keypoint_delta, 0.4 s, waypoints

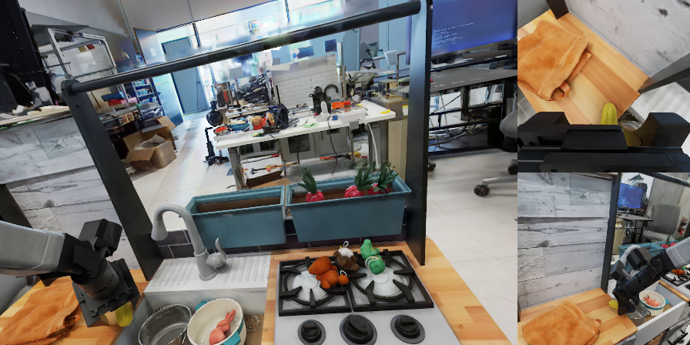R -414 448 405, -37 82 44, 78 3 62, 53. Camera 573, -8 38 92, 98 20 0

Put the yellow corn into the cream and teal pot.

R500500501509503508504500500
